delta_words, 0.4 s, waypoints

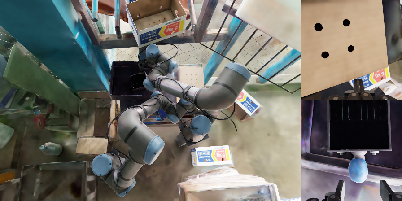R 16 1311 603, 0 100 0, -20 0 98, 55. L 304 1416 342, 34 94 -7, 92 -34 -17, 0. Camera 2031, 0 95 30, 100 0 0

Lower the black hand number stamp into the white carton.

L left 3 down 1 away 8 tipaway 0 open 1
